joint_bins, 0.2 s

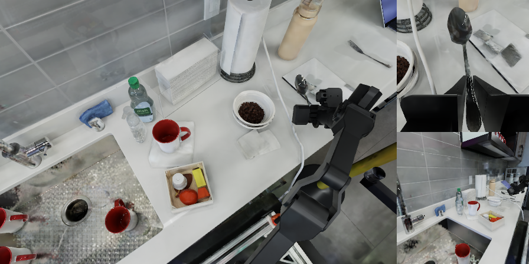R joints -69 140 126 -41 -24 -30, 279 -541 106, 56 -35 -75, -53 -85 1, 8. Camera 149 0 750, 37 -23 -90, -52 -85 0

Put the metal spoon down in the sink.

128 129 130 127 128 128 0
